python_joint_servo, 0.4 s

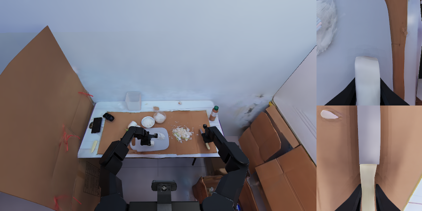R joints -61 36 76 -45 -76 1 70, 557 -362 23, 1 2 -100, 17 -99 -1, 18. L joints 57 -17 -53 47 34 -68 -52, 534 94 48, 2 -36 -93, -100 -1 -2, 26. Camera -74 16 1183, 66 1 -75, 0 -100 -1
right.servo_j([-1.063, 0.625, 1.327, -0.783, -1.332, 0.022, 1.225])
right.gripper.move(0.018)
left.servo_j([0.987, -0.290, -0.931, 0.813, 0.596, -1.180, -0.913])
left.gripper.move(0.026)

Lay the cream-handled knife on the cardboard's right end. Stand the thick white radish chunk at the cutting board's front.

right.servo_j([-1.066, 0.615, 1.359, -0.769, -1.339, 0.028, 1.219])
right.gripper.move(0.007)
left.servo_j([0.976, -0.285, -0.939, 0.807, 0.596, -1.175, -0.920])
left.gripper.move(0.014)
